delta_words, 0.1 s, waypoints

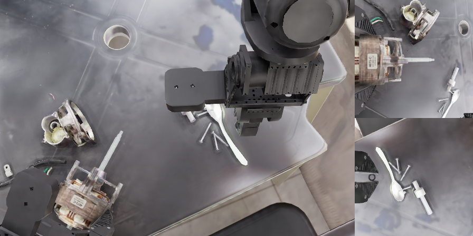R 106 766 201, 0 100 0, -5 0 100, 13. L -148 772 63, 22 88 42, 89 -1 -46, 77. Camera 821, 0 97 25, 100 0 0

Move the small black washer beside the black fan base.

R left 29 up 3 away 12 ccw 2 close 13 L right 13 up 7 away 11 tipaway 1 cw 5 close 41
